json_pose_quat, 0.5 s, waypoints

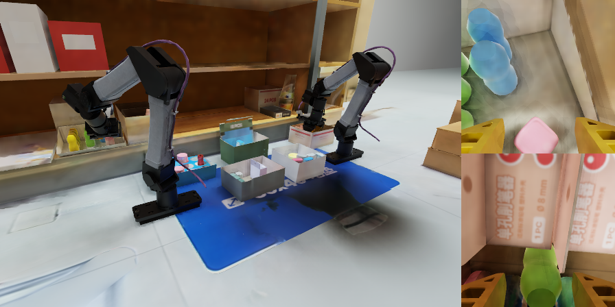R 209 -406 55, 15 3 -99, 14 -99 -1, 42. L 321 517 166, 74 -20 -65, -25 -97 1, 45. Camera -624 524 449, 81 -44 -39, -48 -88 0
{"right": {"position": [0.209, -0.406, 0.055], "rotation": [0.008, -0.995, -0.068, -0.075], "gripper": 0.042}, "left": {"position": [0.321, 0.517, 0.166], "rotation": [0.059, 0.900, -0.113, 0.416], "gripper": 0.045}}

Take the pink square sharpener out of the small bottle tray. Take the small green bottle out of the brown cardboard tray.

{"right": {"position": [0.216, -0.405, 0.055], "rotation": [0.008, -0.994, -0.052, -0.093]}, "left": {"position": [0.320, 0.519, 0.158], "rotation": [0.053, 0.902, -0.098, 0.416], "gripper": 0.044}}
